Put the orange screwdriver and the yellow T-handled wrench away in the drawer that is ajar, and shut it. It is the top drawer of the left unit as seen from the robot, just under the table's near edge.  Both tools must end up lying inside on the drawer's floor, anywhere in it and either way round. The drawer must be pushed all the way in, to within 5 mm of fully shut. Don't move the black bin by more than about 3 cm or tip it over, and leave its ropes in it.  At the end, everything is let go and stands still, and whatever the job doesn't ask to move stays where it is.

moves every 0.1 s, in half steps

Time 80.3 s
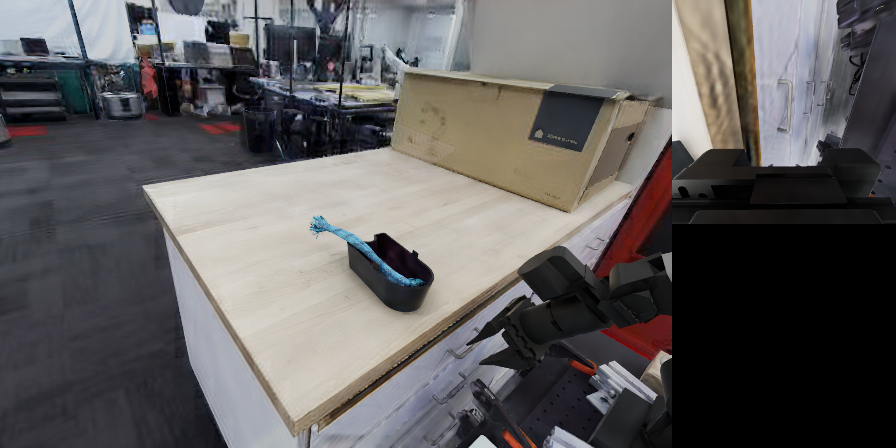C529 R569616348467584543555554437033

R516518480493500495500
R512514485496500496500
R507508491
hold
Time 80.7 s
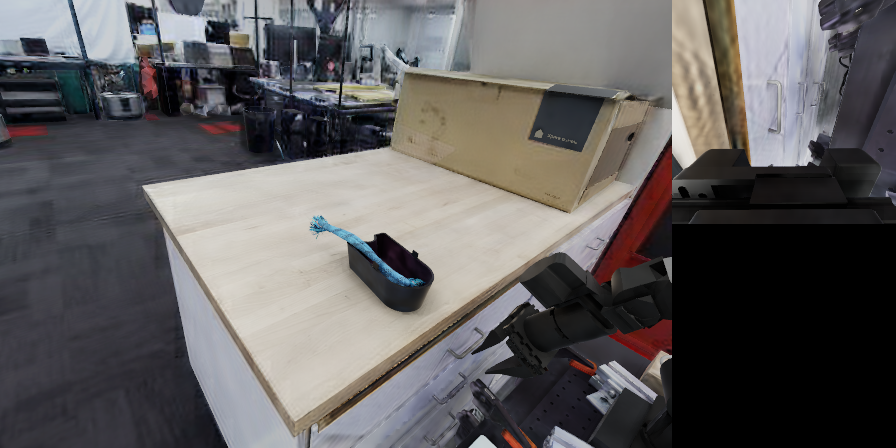C529 R572618345469586541557551435033

hold
R498496502
hold
hold
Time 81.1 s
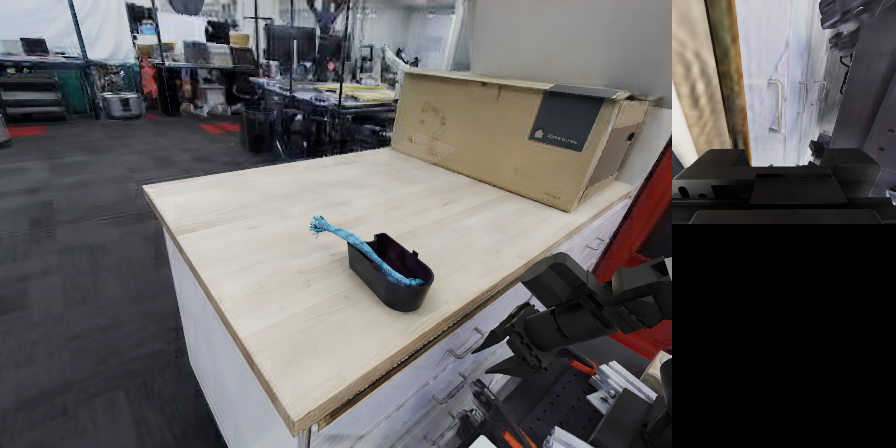C529 R571618345469586541556551435033

hold
hold
hold
hold
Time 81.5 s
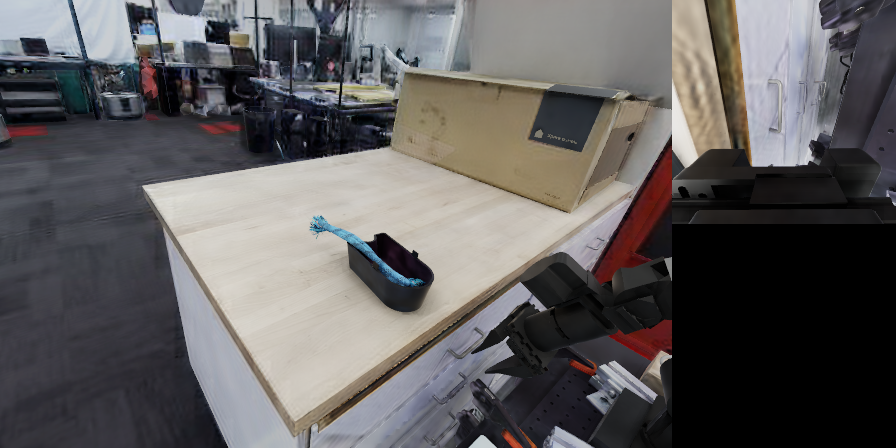C529 R571618345469586541556551435033

hold
hold
hold
hold
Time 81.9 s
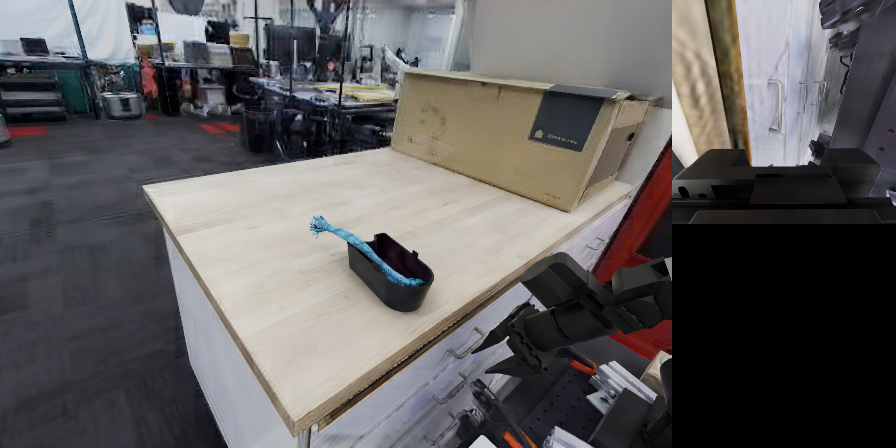C529 R571618345469586541556551435033

hold
hold
hold
hold
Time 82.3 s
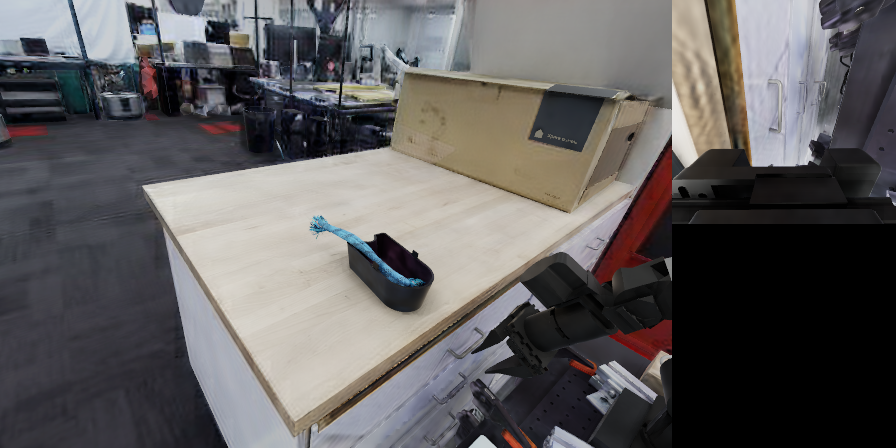C529 R571618345469586541556551435033

done
